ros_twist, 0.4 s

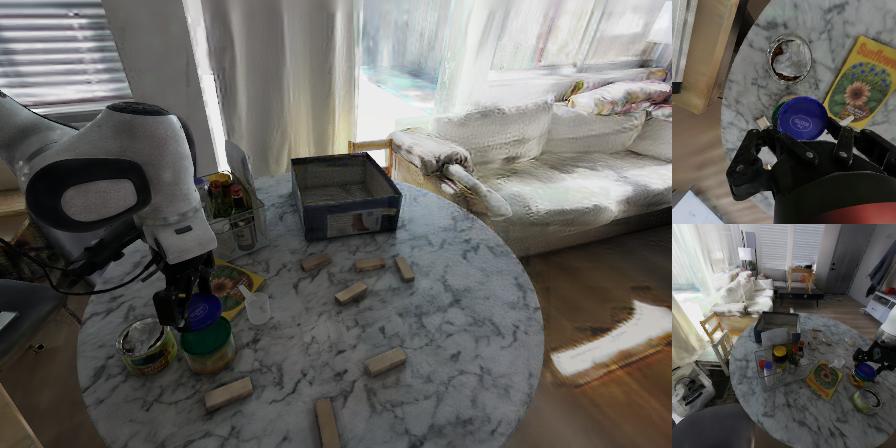R 400 -94 109, -5 1 -100, 86 50 -4, 82. Camera 219 -513 566, 67 47 -57, 57 -82 1

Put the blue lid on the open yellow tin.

twist: {linear: {x: -0.065, y: 0.070, z: -0.008}, angular: {x: 0.00, y: 0.00, z: -0.01}}
gripper: {position: 0.042}
